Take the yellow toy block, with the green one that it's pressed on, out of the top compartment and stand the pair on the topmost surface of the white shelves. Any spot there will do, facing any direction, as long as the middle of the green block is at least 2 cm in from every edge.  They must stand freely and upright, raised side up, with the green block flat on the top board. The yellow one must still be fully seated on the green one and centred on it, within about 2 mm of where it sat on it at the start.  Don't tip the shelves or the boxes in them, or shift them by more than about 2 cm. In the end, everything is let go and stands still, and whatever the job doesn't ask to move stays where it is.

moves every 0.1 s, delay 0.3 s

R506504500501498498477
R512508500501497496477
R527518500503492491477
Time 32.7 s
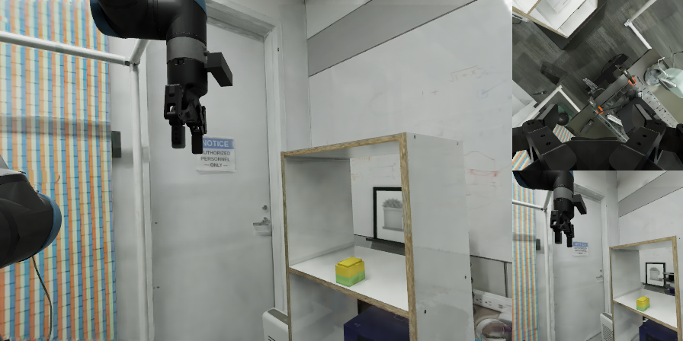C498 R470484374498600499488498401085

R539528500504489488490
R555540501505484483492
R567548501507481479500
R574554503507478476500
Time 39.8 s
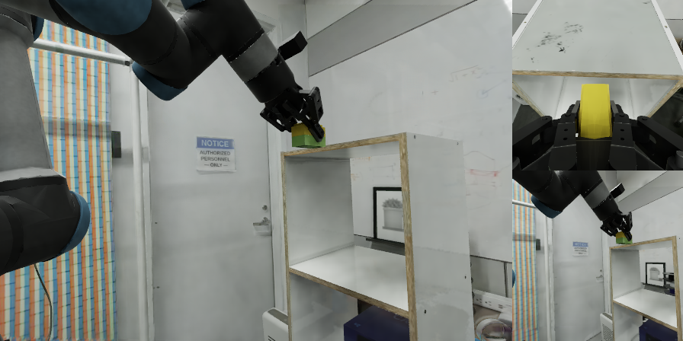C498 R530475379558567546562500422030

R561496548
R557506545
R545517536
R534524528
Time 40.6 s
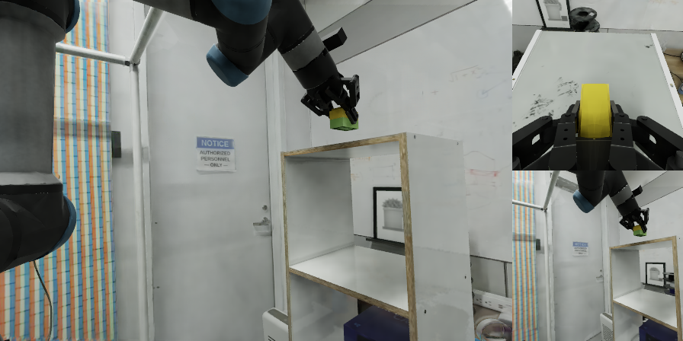C498 R554468397558567546562500422030

R501505502
R499503502
R499502501
R499502501
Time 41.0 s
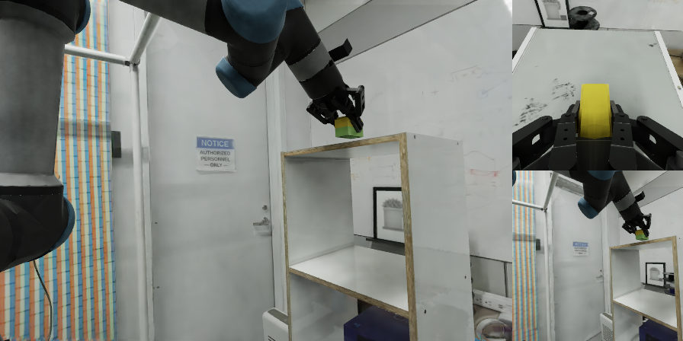C498 R557471398559567546562500422030

R499502501
R499502501
hold
hold
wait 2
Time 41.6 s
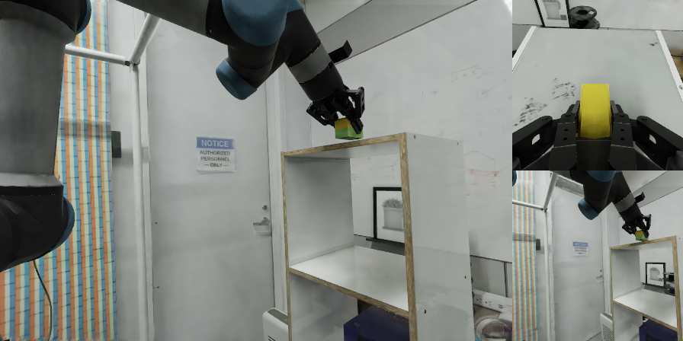C498 R557472399559567546562500422030

hold
R500502500
R500504500
R500507500
R500509500
R500509500
R500509500
R500507500
R500505500
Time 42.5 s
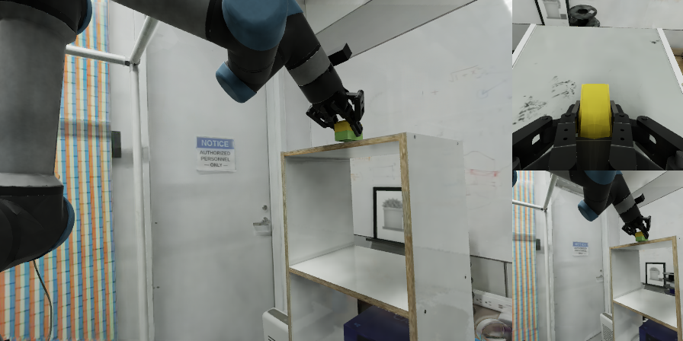C498 R556474399559567546562500422030

R500503500
hold
hold
hold
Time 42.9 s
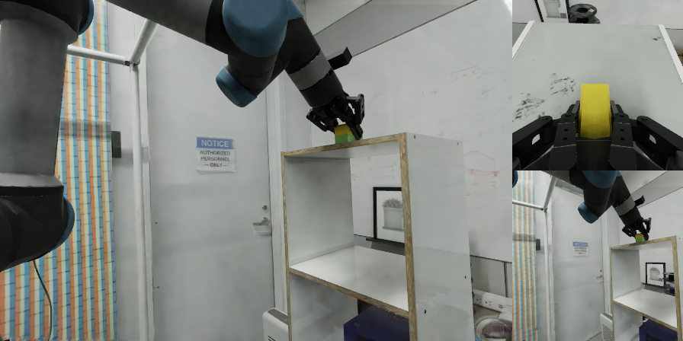C498 R556476399559567546562500422030

hold
R500500500500500500540
R500500499500500500540
R500499499500500500540
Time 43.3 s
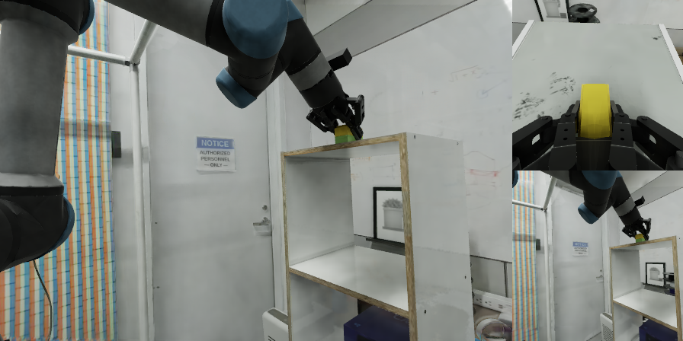C498 R556476399559567546562500422030

R499499499500500500540
R496495497500500500540
R493491495500500500532
R486480489500500500517
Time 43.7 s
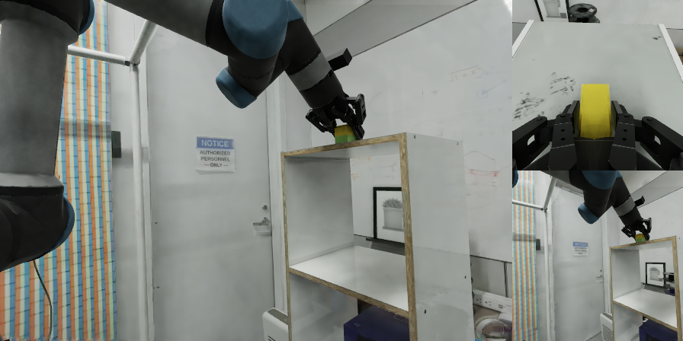C498 R556476399559567546562500422045

R480470483500500500515
R473460477500500500508
R468452473
R467451472
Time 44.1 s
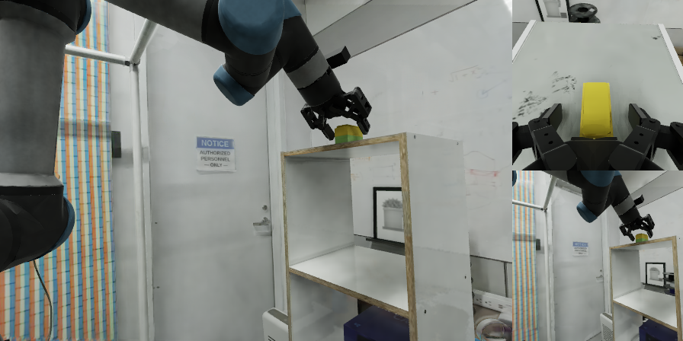C498 R554474398558567546562500422084

R468453473
R474462478
R479470483
R486480488
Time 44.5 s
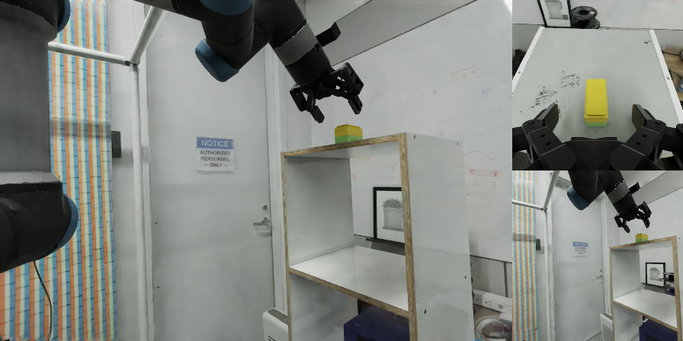C498 R547463392558567546562500422085

R492487493
R496491495
R498494497
R499495498
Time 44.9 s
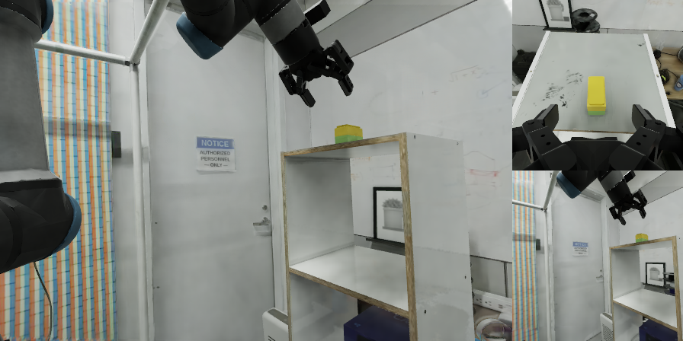C498 R543457388558567546562500422085

R499496498
R500496499
R500497499
R500498500
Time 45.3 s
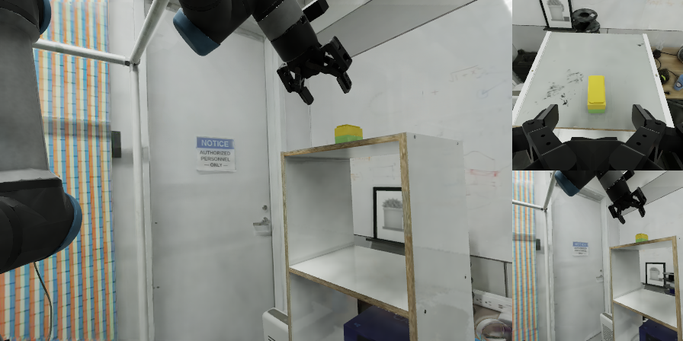C498 R542456388558567546562500422085

hold
hold
hold
hold
